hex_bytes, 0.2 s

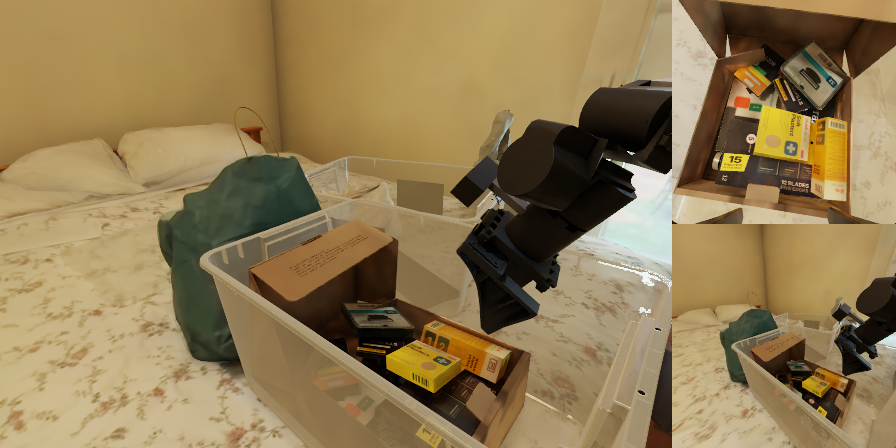R 204 285 365, -44 84 32, 56 -2 83, 73. Camera 449, 0 42 91, 100 0 0

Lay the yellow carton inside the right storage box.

8077D18A07E87F969B00E
